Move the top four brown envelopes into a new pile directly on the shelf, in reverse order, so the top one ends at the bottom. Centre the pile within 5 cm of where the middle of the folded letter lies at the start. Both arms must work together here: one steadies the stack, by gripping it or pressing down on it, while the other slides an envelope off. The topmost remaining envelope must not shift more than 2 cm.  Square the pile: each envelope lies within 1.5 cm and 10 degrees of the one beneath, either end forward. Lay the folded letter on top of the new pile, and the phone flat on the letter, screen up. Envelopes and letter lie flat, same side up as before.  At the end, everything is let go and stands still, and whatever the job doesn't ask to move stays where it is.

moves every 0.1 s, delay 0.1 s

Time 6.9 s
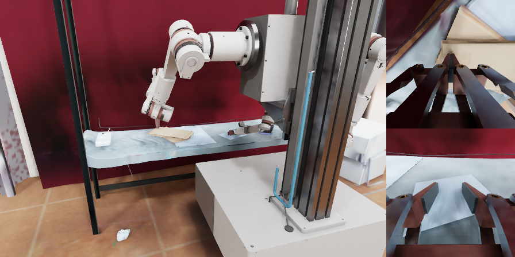C519 R559628592467541585593500536046e671603504 L446623601500600500593501462000e450570518

R524502479
R524502480
R523501481
R523501480
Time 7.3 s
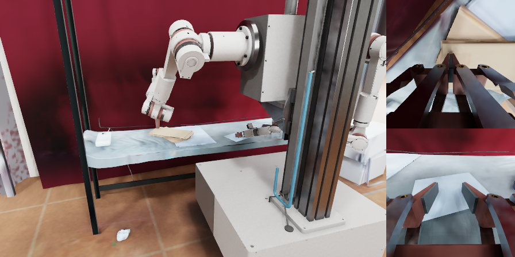C519 R569628584468541585593500535046e680602495 L446623601500600500593501462000e450570518

R524502480e523493475
R523501480e521492474
R520503483
R515502487
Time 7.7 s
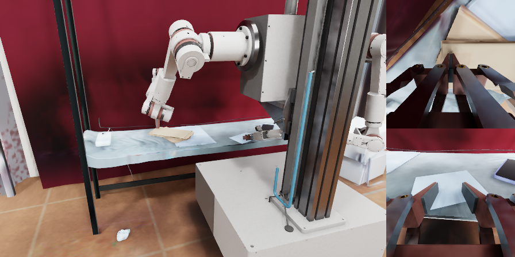C519 R578628575467541585593500536046e690600487 L446623601500600500593501462000e450570518

R508500494
R502500498
Re499499495
hold
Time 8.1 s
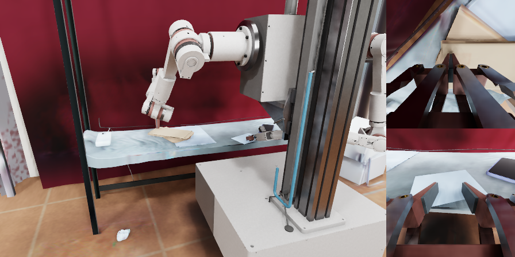C519 R581628573467541585593500536046e693599485 L446623601500600500593501462000e450570518

hold
hold
hold
R499495502
R497489503
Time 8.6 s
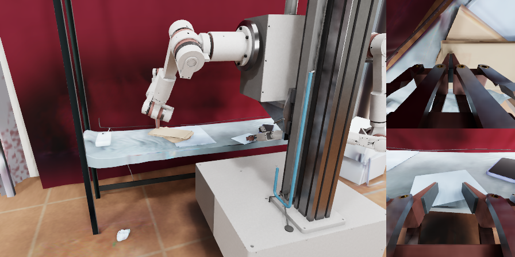C519 R581629573467541585593500536046e692599484 L446623601500600500593501462000e450570518

R488492513
R479497523
R483500520
R490503512
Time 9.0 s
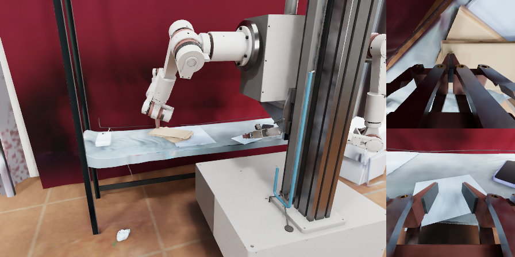C519 R576627578468542585594500535046e687600487 L446623601500600500593501462000e450570518

R495507507
R498509502
R504505496
R508501491
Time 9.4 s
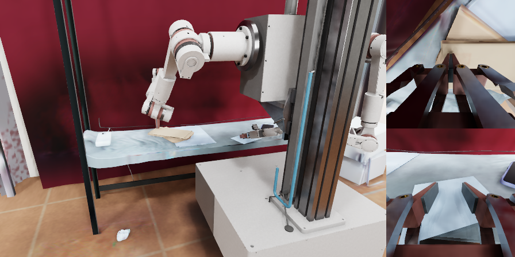C519 R574628581467541585593500536046e686601489 L446623601500600500593501462000e450570518

R515500486
R519501482
R515501485e514493482
R511501488e510494483
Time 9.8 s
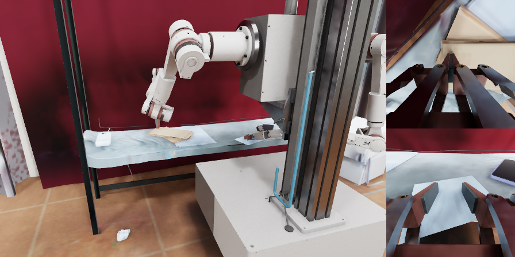C519 R579628576467541585593500536046e691599485 L446623601500600500593501462000e450570518

R507501494
R502501498
hold
hold
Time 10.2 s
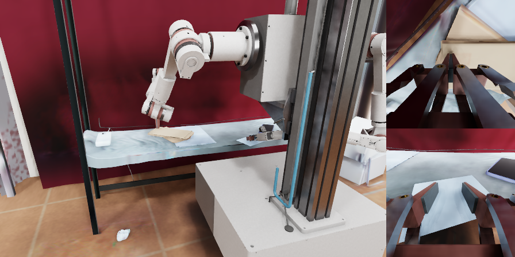C519 R581629573467541585593500536046e693598482 L446623601500600500593501462000e450570518

R499493500500500499500 L495498502
R497487500501499498500 L491495505
R476483502508491485494 L483496506
R457483505515484471494 L476499507
R447483506518481467491 L483504504
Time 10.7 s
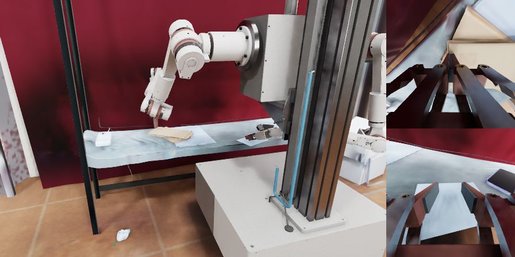C519 R576625573468541585588480543042e688599484 L442622602499600500592500462000e449568519

R443483506519479465494e456507520 L492507502
R442482506519479465492e456504518 L501505499
R443483506519480465495 L506501497
R443483507518480467492 L508500497
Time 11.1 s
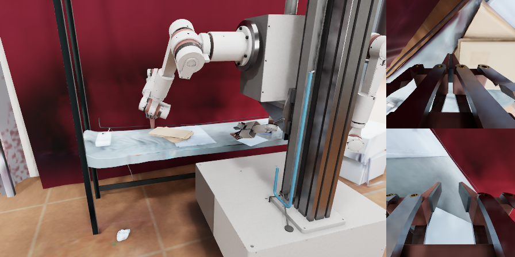C519 R553619576462536585545427551033e670602494 L438623603499600500593501462000e447567519

R442483506517479467495 L510501496
R442485508515480474494e461495522 L510500496
R440488509511480480500e463493520 L510500496
R441494508506482486500 L509500496
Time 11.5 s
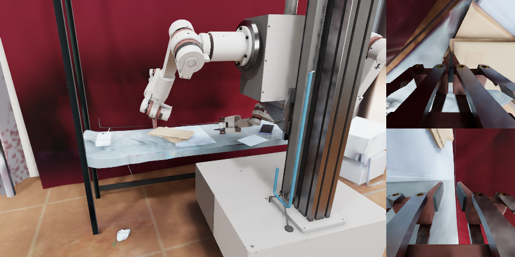C519 R528614578452536580491408537025e653601508 L442623601500600501593501463000e448569518

R440495510503483493500 L509501497
R441497510500482496500 L504499499
R441498511499483497500 L500498500
R440499511498483498500e468479539 L496497502
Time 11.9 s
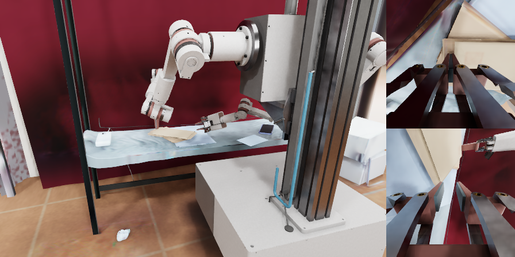C519 R502614581436542565471409530024e640596523 L445624600500600500593501462000e450570517

R440498511498483498500e467475540 L494497503
R450503510498488498500 L496500501
R458504510500491499500 L499503500
R470506505500495500500 L500505500
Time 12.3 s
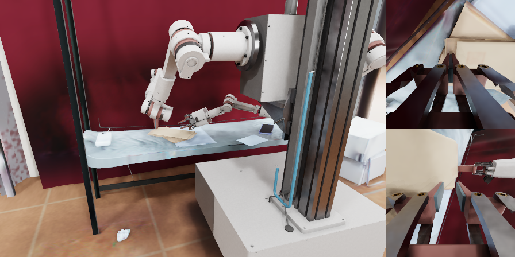C519 R478615585425545548463411525024e627586538 L444623601499600500593501462000e449570518

R483508504 L500505500
R492505501 L500505500
R498500499e497501491 L500504500
Re499503491 L500502500
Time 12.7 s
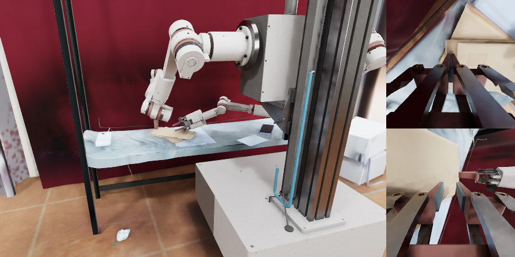C519 R472618587424545546461411524024e621582540 L444624601500600501593501462000e449570518

hold
hold
hold
R499501500
hold
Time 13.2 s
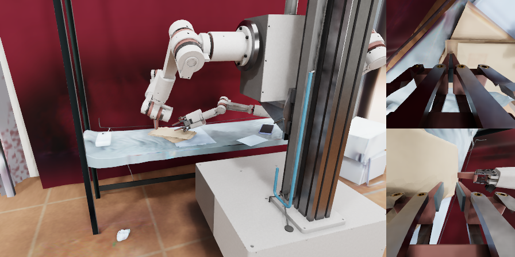C519 R472617586424545546462411524024e621583538 L444625601500600501593501462000e449570518

R500502500
R500502500
R500502500
R500503500
